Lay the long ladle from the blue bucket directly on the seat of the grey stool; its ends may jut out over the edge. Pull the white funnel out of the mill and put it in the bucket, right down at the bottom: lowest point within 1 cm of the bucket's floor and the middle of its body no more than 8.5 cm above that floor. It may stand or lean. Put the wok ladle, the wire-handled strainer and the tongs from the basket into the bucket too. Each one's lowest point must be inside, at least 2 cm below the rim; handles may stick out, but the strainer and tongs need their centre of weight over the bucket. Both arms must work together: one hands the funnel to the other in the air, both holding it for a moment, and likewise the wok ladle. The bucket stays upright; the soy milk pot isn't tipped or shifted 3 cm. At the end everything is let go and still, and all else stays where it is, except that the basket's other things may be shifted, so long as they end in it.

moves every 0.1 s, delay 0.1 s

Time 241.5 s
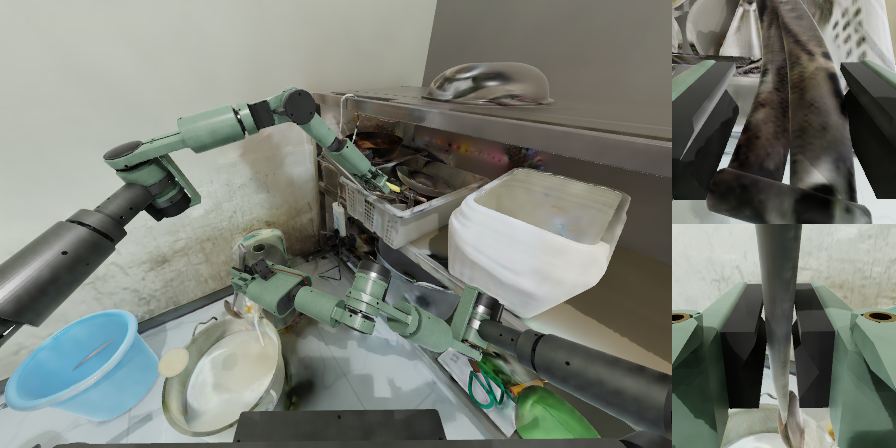C535 R436599345419522555557508582010e569623311 L529571399568570522550479416040e405531346 E500536

L463464499501503499490
L461463502502504499490
L460464504502505498490
L459464506502506498490
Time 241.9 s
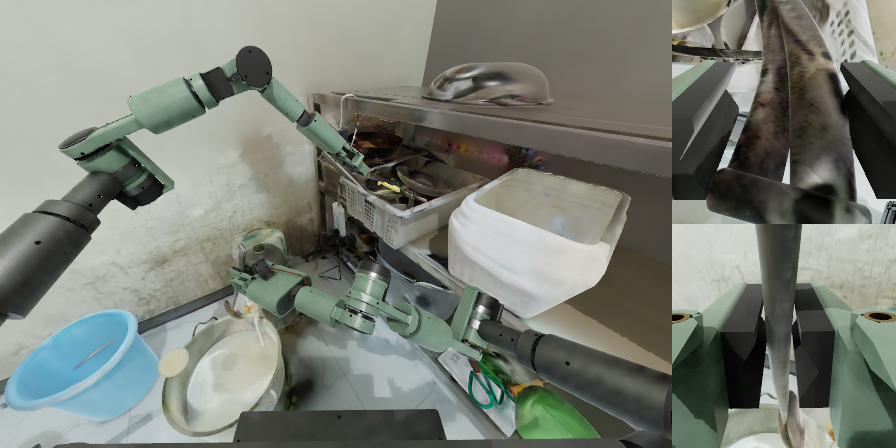C535 R436599345419522555557508582010e569623311 L512555400570568520544481412040e392526346 E500536

L459464506502506498490
L458463507502506497490
L466469505502505498490
L473475504502504499490
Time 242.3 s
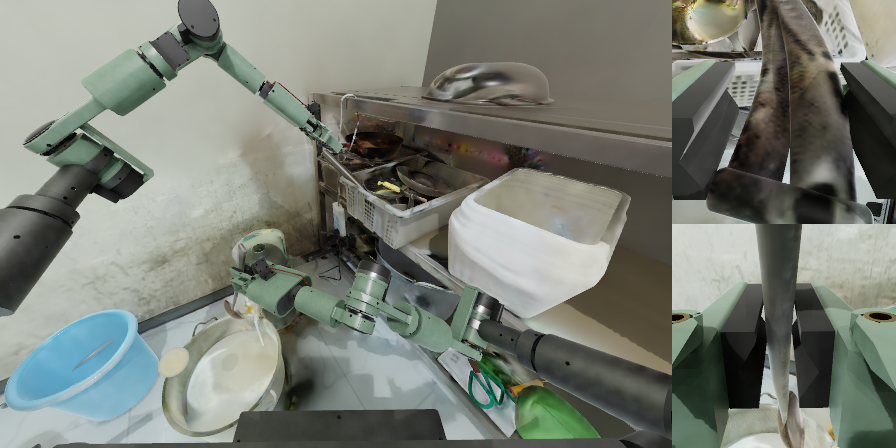C535 R436599345419522555557508582010e568623311 L494541404573566516536483408040e383523345 E500536

L486487502
L497497500
hold
hold
